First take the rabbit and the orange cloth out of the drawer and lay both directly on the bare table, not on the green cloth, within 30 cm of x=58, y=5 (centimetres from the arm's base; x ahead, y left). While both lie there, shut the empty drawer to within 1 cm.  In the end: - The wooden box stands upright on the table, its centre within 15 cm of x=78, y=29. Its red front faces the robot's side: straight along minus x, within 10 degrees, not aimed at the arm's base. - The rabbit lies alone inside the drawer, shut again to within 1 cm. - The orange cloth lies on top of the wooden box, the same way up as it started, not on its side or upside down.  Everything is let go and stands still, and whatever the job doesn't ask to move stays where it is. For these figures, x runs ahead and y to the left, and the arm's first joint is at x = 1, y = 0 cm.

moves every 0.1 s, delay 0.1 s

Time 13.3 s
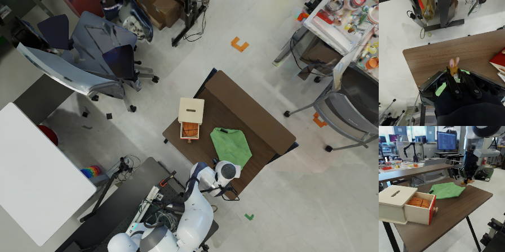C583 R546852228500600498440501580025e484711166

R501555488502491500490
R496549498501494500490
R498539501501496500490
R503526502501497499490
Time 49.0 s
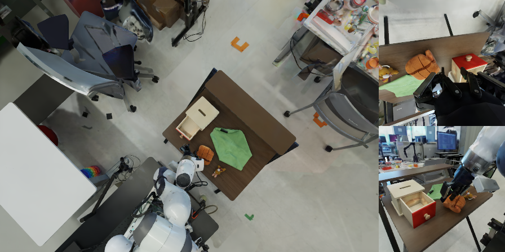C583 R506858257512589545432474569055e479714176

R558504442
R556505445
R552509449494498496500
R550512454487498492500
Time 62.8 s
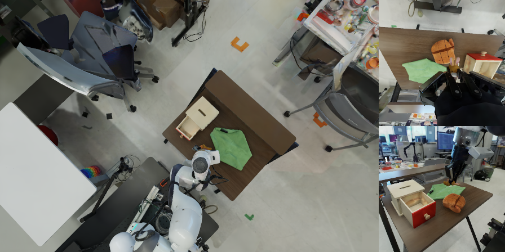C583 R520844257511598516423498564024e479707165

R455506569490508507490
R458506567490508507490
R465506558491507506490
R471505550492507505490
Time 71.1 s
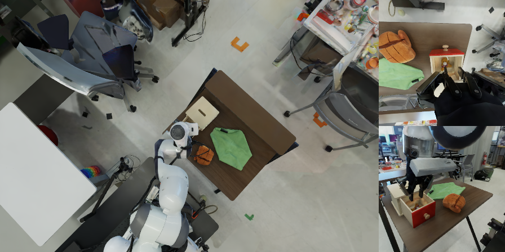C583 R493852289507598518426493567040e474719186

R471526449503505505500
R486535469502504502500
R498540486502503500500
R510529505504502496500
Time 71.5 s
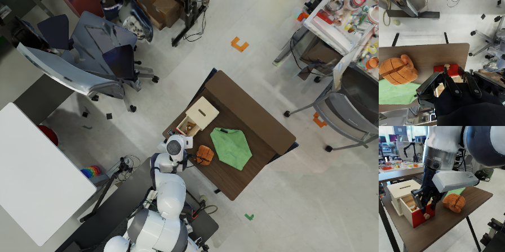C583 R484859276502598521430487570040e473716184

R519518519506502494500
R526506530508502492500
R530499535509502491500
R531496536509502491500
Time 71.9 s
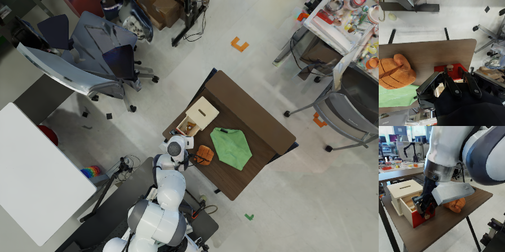C583 R488865280507596526430486570040e472721190

R532496536508502491500
R532497536508502491500
R532497536509502491500
R528498532508501492500
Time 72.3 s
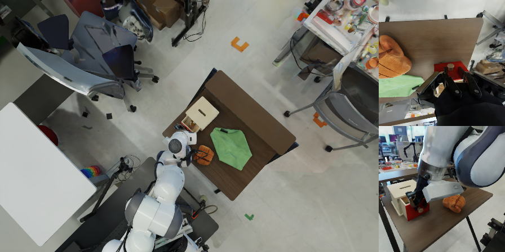C583 R496864289515594532430486571040e468725195

R525498528507501493500
R521498524505501496500
R520497521503501497500
R519496519502500498500
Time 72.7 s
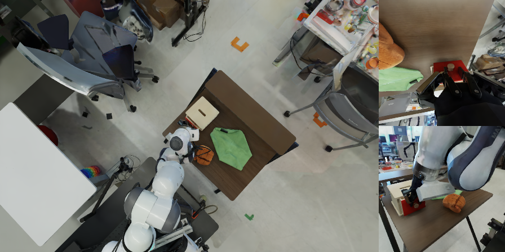C583 R502864297520591537430486570040e466729198

R519496516
R514497511
R510498507
R506499503
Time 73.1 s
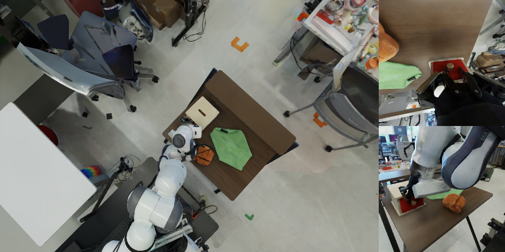C583 R506864301521590538431485571040e468731199

R504499501
R504498501
R505498501
R505498501
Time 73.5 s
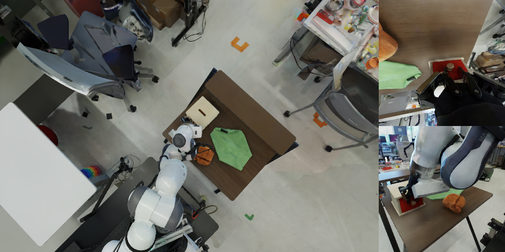C583 R506864301521590538431486571040e469732199

R504498500
R503498500
R502499500
hold
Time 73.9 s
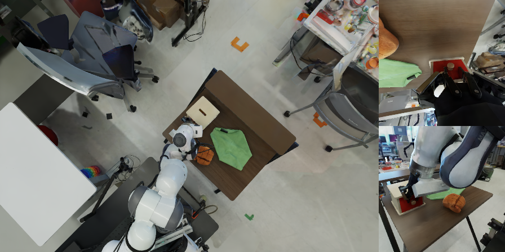C583 R507864301521590538430487570040e469732199

hold
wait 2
R493493492500501500540
R486485483500501500540
R481476467499499501540
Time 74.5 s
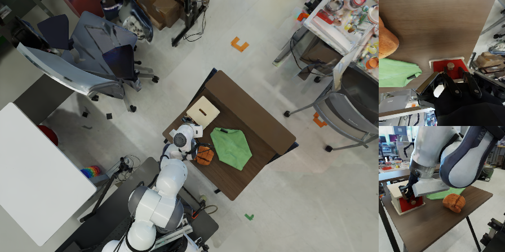C583 R508863301521590538430487570047e469731199

R477468452498498501537
R490473437491492503529
R498478440490490503520
R514484430484484505511
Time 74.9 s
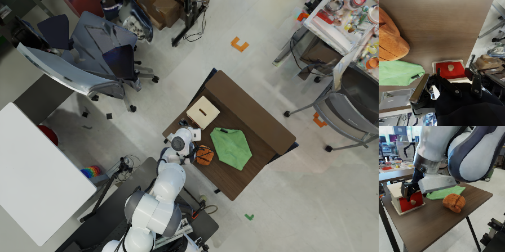C583 R504859293519592535428489568082e469724193

R528490422479479506500
R535494415475475508500
R535497418475474508500
R531500424476474508500
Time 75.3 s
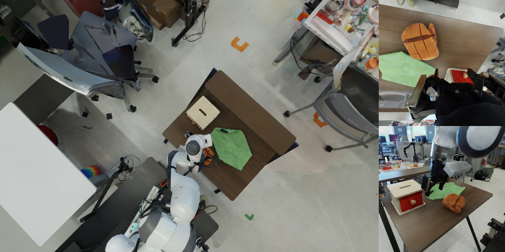C583 R515856272508598517416497555089e482719178

R522506440484481506500
R516511454490488504500
R509513469496494502500
R504515477498497501500
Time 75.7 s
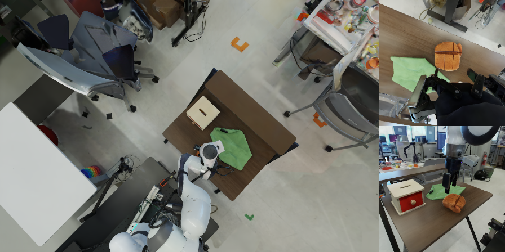C583 R525857254500600501408500539089e489718170

R499512484
R496508490
R496505493
R497503495
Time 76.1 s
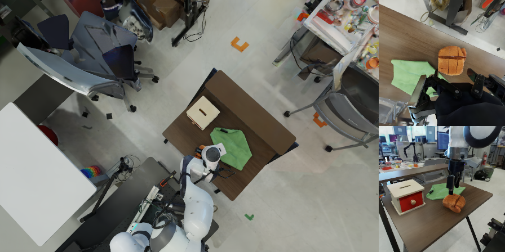C583 R527860250499600500407499537089e491719168

R497502495
R497502495
R497502496
R499501497
R500499497
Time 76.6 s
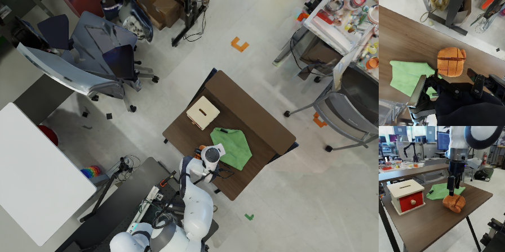C583 R526861250498600500407498537089e491719168

R501498498
R501497499
R501497499
R501497500
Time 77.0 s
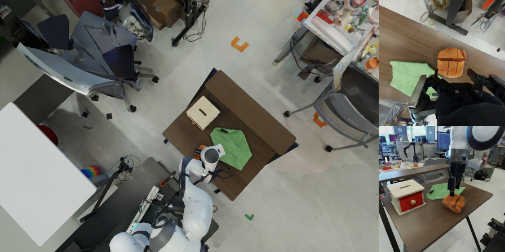C583 R525861249499600500407499536089e490718169

hold
hold
hold
hold
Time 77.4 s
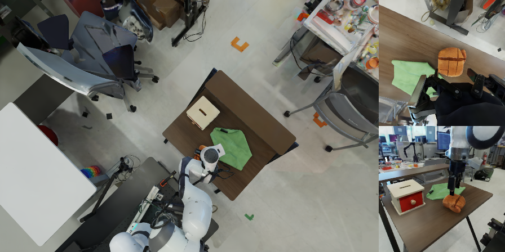C583 R526860249500600500407500536089e490718169

hold
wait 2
R500509499
R500516498
R500522499
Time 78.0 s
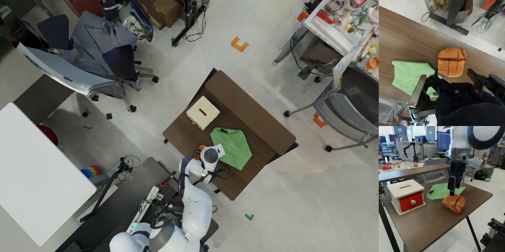C583 R526861249500600500407500537089e490718169

R499526501
R499527504
R500527505
R501525507
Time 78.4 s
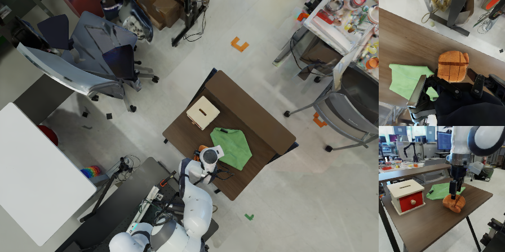C583 R525866247500600499407501537089e491720170

R503523508
R504517509
R505512509
R505508509501499500460
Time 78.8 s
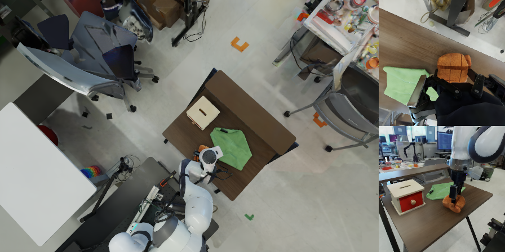C583 R524871246500600499407500537089e492723172

R505506509501499500460
R504506508501499500460
R504506507501500500460
R502508505501500501460
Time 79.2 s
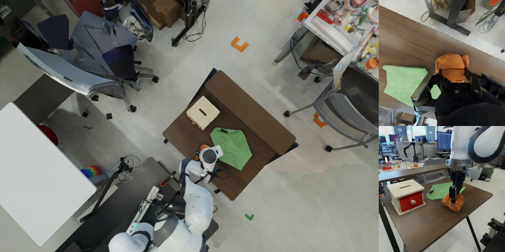C583 R526870248501600500407501536063e492723172

R499512501500500502460
R498515499500500502460
R497518498499500503460
R496518498499500503460
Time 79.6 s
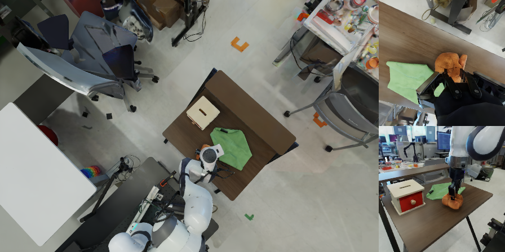C583 R527868249502600500407502536040e491722172

R496518498499500503461
R496518497499500503490
R496518497499500503490
R496518498499500503490
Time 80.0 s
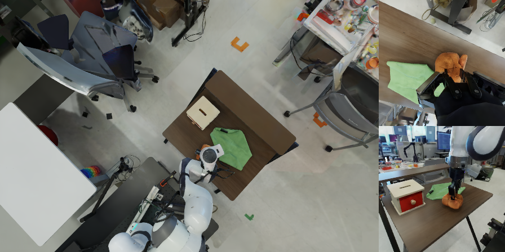C583 R527868249502600500407502536039e491722172

R496518497499500503490
R496518497499500503490
R496518497499500503490
R495518497499500503490
R495518497499500503490
R495518497499500503490
R495518497499500503490
R495518497499500503490
R495518497499500503490
R495518497499500503490
R495518497499500503490
R495518497499500503490
R495518497499500503490
R495518497499500503490
R495518497499500503490
R495518497499500503490
R495518497499500503490
R495519497499500503490
R495519497499500503490
R495505497499500503490
R495491497499500503490
R495472500499500503490
R494454502499500503490
R492434512499500503466
R491421520499499503472
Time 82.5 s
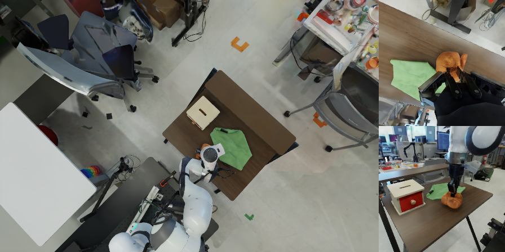C583 R527862251502600501407502537024e489719171

R490414529499498503480
R490413536499498503484
R490426549499501503494
R490439561499503503500
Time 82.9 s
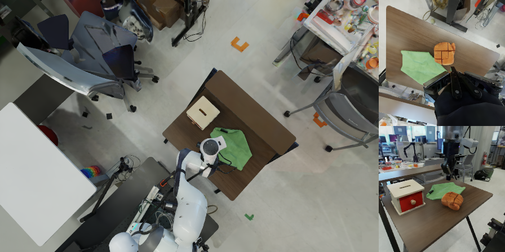C583 R526838260503600500407503538000e482711169

R489464575499508504500
R488484586500512505500
R490501593500514506500
R493512595500515506500
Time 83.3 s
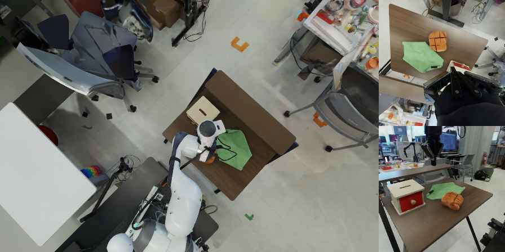C583 R523823280505600500410504544000e479714176

R497517588500514506500
R500517581500513505500
R502519565500511505500
R504520551500509504500
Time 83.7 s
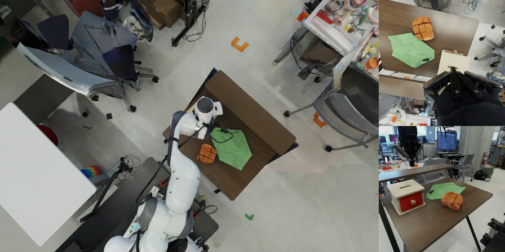C583 R520825303503600500416503555000e478731192

R506525534500506504500
R506529521500504504500
R505530511500503504500
R504528505500502503500
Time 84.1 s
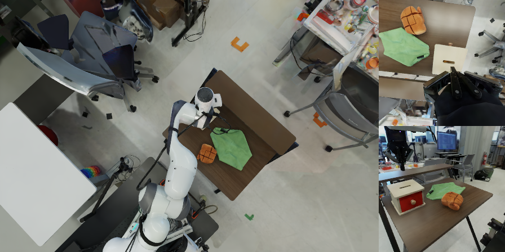C583 R520831314503600500420502559000e476748202

R503519502500501503500
R502510501
R501504501
R501502501
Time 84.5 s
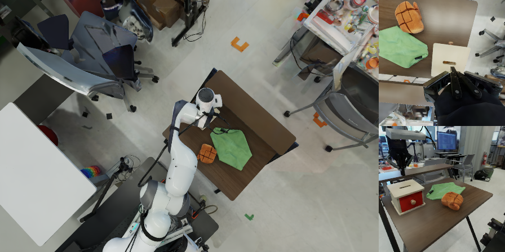C583 R521836314502600499420502560000e475754204

R500502500500500502540
R500503499500500503540
R499504499500499503540
R498503499500499502540
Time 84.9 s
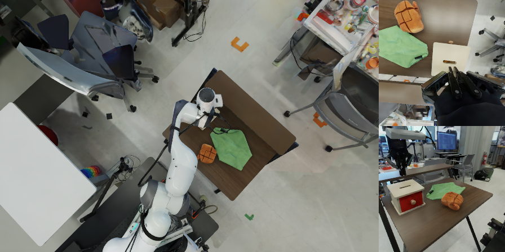C583 R521836315502600500421501561016e475755204

R498501499500499501540
R499500499500499501540
R499498499500499501540
R500498499500499500540
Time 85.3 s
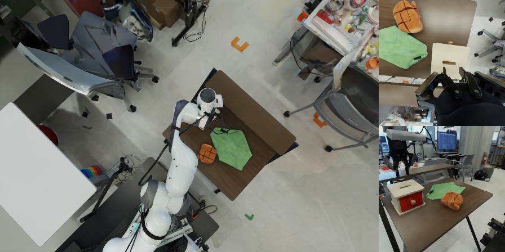C583 R521837315500600500420500561051e475756204

R500499499500500500533
R500499499500500500524
R500499499500500500516
R500499499500500500507
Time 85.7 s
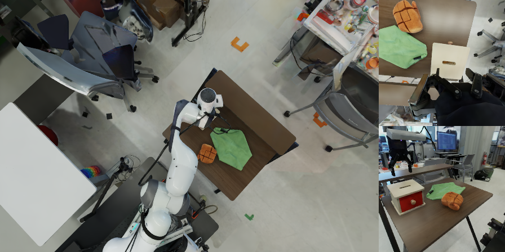C583 R521837315500600500420500560085e475756204

hold
hold
hold
hold
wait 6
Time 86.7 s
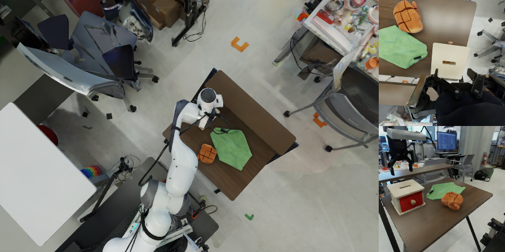C583 R521837315500600500420500560088e475755204

hold
hold
hold
hold
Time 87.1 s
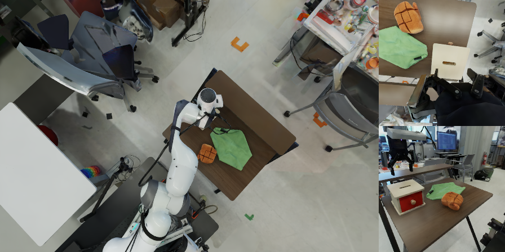C583 R521837314500600500420500560088e476755204

hold
R502503488500498500500
R504505475501496501500
R507508451501492503500
R505505452500492503500
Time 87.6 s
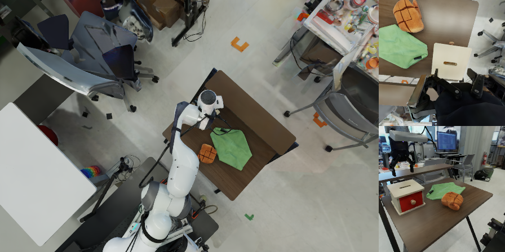C583 R522838313500600501419499559088e478751201

R502505435500489504500
R497508422500487505500
R496510412501484505500
R496513406502483506500
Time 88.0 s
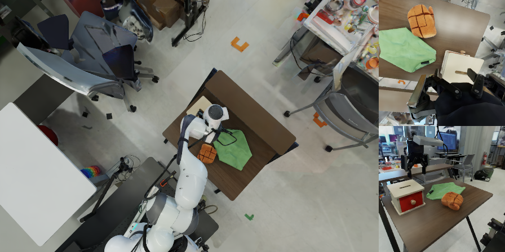C583 R528842296496600502414496551088e485736190

R496516405502482506500
R495522416502486504500
R495526428502491502500
R493528447502494500500
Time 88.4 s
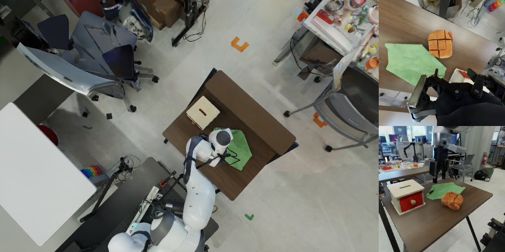C583 R530849267490599502409490539088e490724175

R493527462502496500500
R495520478502496499500
R499513488502496498500
R501504500502496498500
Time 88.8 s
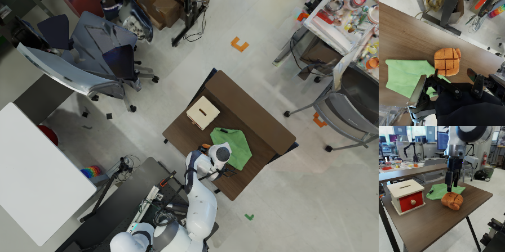C583 R529859252488599502408488538088e492721169

R503498507502497497500
R504494511502497497500
R504493512502497497500
R504493512501497497500
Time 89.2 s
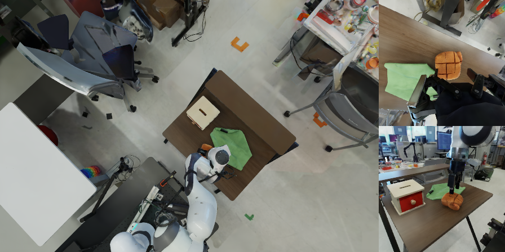C583 R528861250488599503408488538088e493721168

R504494512501497498500
R503495511501497498500
R502497510501497499500
R502499508
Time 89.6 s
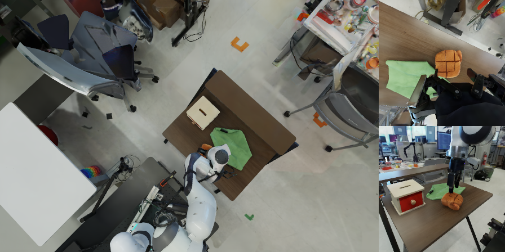C583 R529860251490599503407489536088e492720168

R502501505
R502502503
R501503501
R500504500
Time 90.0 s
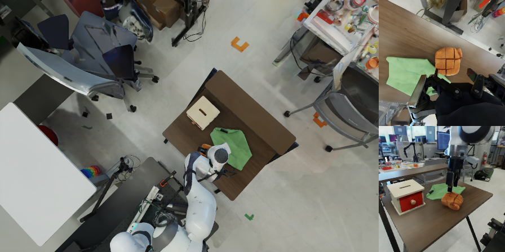C583 R529859252491599504407490535088e492720168

R499504500
R499503500
hold
hold
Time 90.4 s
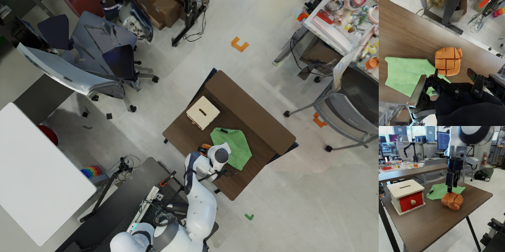C583 R529860253490599504407489535088e492721169

hold
hold
hold
hold
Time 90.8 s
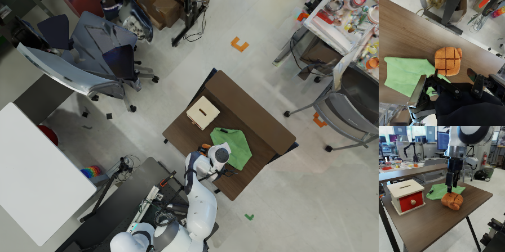C583 R529860253490599504407489535088e493721169

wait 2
R500508499
R500517499500498499500
R500524499
R502528500
R504529502
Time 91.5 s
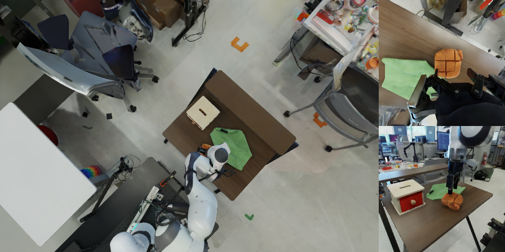C583 R528863252489599502406489533088e494723169

R505528504
R505525505
R505523506
R505516506
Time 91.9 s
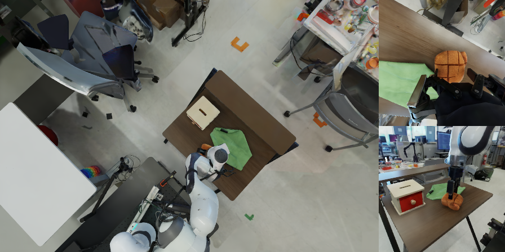C583 R528870251488599502406488533088e496727170

R505511506
R505506505501500498460
R505504504501500498460
R505503504501500498460
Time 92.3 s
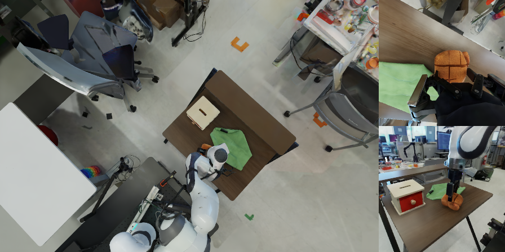C583 R528872252488599503406488533081e497729171

R504503503501500498460
R503504501500501498460
R499510498500501499460
R496514496499501500460
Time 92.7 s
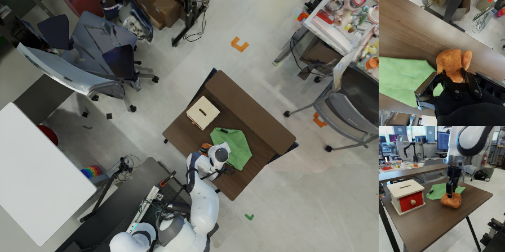C583 R531869253490599504406489533045e496728171

R494517495499501501460
R493518495499501501460
R493518495499501501461
R493518495499501501461
